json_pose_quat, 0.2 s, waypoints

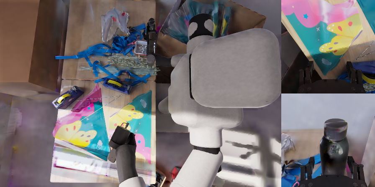R 167 -548 139, 2 -99 -14, -100 -2 0, 72. L 305 187 288, 0 0 -100, 91 -42 0, 72. Camera 226 105 1126, 0 -17 -99, -100 -2 0
{"right": {"position": [0.167, -0.548, 0.139], "rotation": [0.461, 0.539, -0.527, 0.468], "gripper": 0.072}, "left": {"position": [0.305, 0.187, 0.288], "rotation": [0.000, -0.843, -0.537, 0.001], "gripper": 0.072}}

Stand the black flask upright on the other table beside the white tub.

{"right": {"position": [0.170, -0.536, 0.141], "rotation": [0.461, 0.539, -0.528, 0.467]}, "left": {"rotation": [0.001, -0.844, -0.537, 0.001]}}
